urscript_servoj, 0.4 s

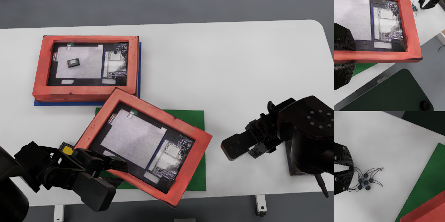R joints -62 -59 91 -107 16 24 65, 399 -261 15, 1 0 -100, 89 46 1, 7. L joints -22 63 -51 -134 -17 21 -57, 309 96 92, 9 -48 -87, -83 45 -34, 22. Camera 161 -5 859, 39 -2 -92, -1 -100 2
servoj([-1.0906, -1.0242, 1.5838, -1.8625, 0.2757, 0.4151, 1.1335]) # right
rq_move(235) # right
servoj([-0.3909, 1.1069, -0.8939, -2.3383, -0.2942, 0.3682, -0.9975]) # left
rq_move(196) # left

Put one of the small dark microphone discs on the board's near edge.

servoj([-1.0868, -1.0285, 1.5864, -1.8632, 0.2733, 0.4091, 1.1273]) # right
rq_move(255) # right
servoj([-0.2710, 0.8494, -1.0176, -2.4880, -0.6052, 0.9927, -0.9663]) # left
rq_move(255) # left
